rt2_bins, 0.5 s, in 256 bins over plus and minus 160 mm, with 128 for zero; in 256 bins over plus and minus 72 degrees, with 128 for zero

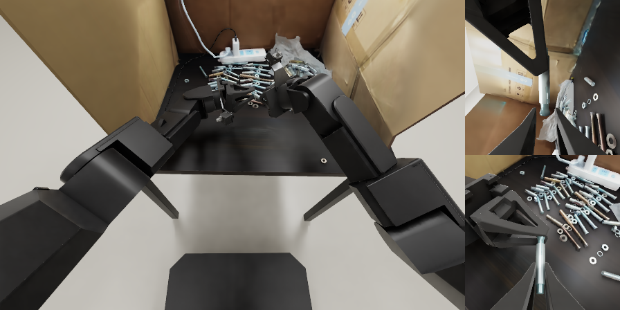R 631 -64 147, 60 43 -67, 59 -81 0, 10. L 673 -31 125, 21 -98 6, -21 -11 -97, 20. Base. Camera 220 25 555, 50 0 -87, -1 -100 0

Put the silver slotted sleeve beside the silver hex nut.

0 128 128 128 128 128 128 255 127 126 129 128 128 127 199 128 128 128
